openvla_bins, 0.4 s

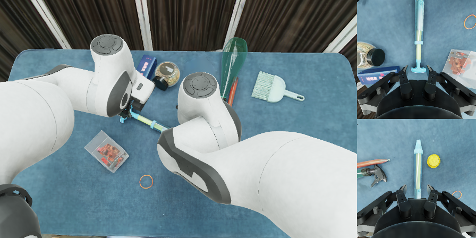R 41 51 795, -1 37 93, -44 83 -33, 60. L -157 -42 832, -1 37 93, -44 83 -33, 52. Camera 844, 1 -36 -93

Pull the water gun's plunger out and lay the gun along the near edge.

128 128 127 128 128 128 180 128 128 128 128 128 128 156
